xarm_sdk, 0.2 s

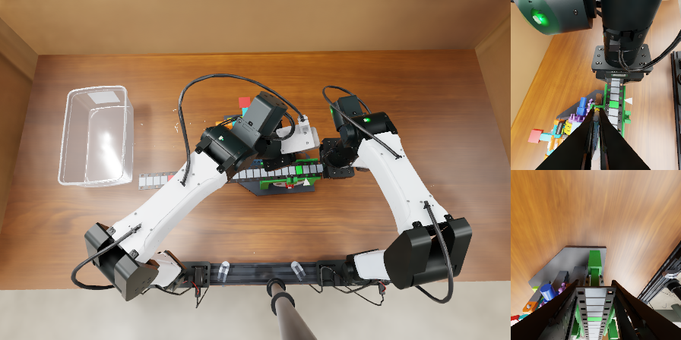R 270 -170 144, -2 16 -99, -100 -7 0, 44. L 288 -71 257, 26 -63 -73, -96 -20 -17, 9. Camera 29 18 894, 30 0 -95, -1 -100 -1
right.set_servo_cartesian([270.3, -170.0, 144.1, 179.7, 9.4, -86.3])
right.set_gripper_position(381)
left.set_servo_cartesian([288.1, -71.1, 256.6, -166.8, -41.0, -87.0])
left.set_gripper_position(76)

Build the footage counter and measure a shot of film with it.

right.set_servo_cartesian([272.2, -170.9, 145.1, 179.5, 9.3, -86.3])
right.set_gripper_position(0)
left.set_servo_cartesian([275.0, -70.5, 252.1, -156.1, -33.9, -102.6])
left.set_gripper_position(56)
